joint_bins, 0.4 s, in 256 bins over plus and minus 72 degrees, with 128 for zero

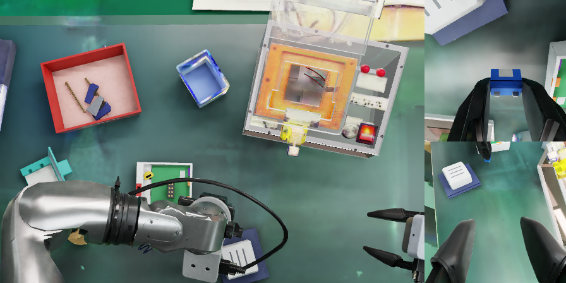R joints 37 -81 -18 3 49 -28 73, 153 -240 136, 20 80 -57, 97 -24 0, 40. L joints -76 26 -94 -13 40 2 -68, 190 -34 37, 18 -14 -97, 22 97 -10, 26. Camera 169 -15 859, 15 -2 -99, -1 -100 1

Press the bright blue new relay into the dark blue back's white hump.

128 128 128 128 128 128 128 126 133 132 144 159 93 108 142 0
